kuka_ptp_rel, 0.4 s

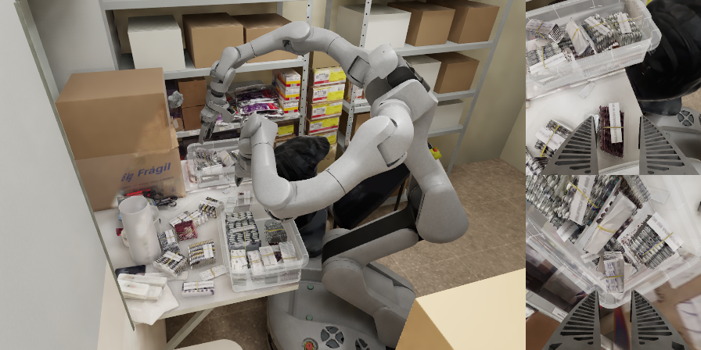R joints 65 -40 -138 -69 -21 39 39, 671 -342 176, 34 -10 -94, 28 96 0, 55. L joints -6 31 65 -120 -35 79 -30, 431 -102 114, 12 -46 -88, -99 -11 -7, 73. Camera 219 1010 932, 11 -82 -56, -99 -14 0

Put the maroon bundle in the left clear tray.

R: GRIP(55.7)
L: PTP_REL {A1 -16.50, A2 -14.42, A3 17.88, A4 17.95, A5 -31.06, A6 -0.10, A7 24.29}
L: GRIP(72.8)
